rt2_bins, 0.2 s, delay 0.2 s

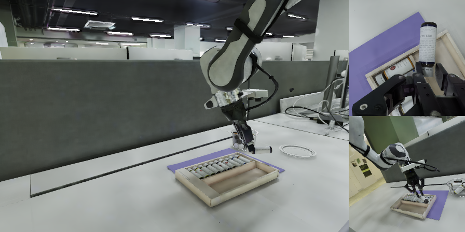R 542 -79 93, -29 -30 -91, -80 59 6, 19. Camera 150 499 354, 80 -55 -22, -57 -82 -2

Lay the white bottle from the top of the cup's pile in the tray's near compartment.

0 124 132 121 130 136 144 255
